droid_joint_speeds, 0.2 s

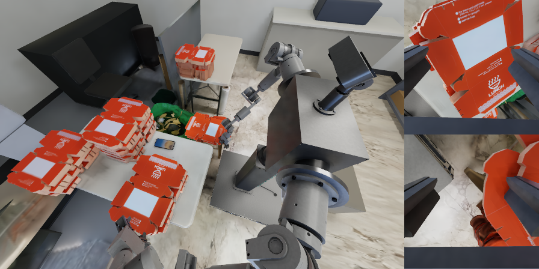R joints 109 -85 -133 -58 15 64 1, 227 -281 -203, 11 -9 -99, 79 -60 14, 64. L joints 48 60 -98 -114 -49 127 -102, 484 512 378, 38 -18 -91, 82 -39 42, 74. Camera 230 406 1051, 16 -50 -85, -96 -29 0

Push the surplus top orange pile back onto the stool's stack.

[0.07, 0.13, 0.05, 0.05, 0.16, -0.05, -0.15, 0.11, 0.00, 0.00, 0.00, 0.00, 0.00, 0.00, 0.00, 0.00]
